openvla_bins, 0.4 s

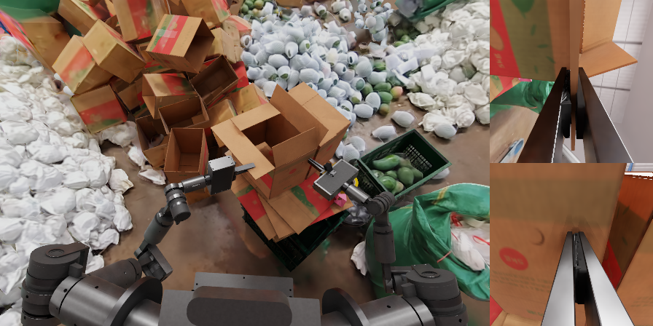R 273 -5 1186, -64 -55 54, 76 -56 33, 0. L 23 14 1082, 90 -26 35, 14 -58 -80, 3. Camera 2031, 1 -49 -87

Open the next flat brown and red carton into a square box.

131 130 131 127 128 126 0 133 134 128 128 128 128 0
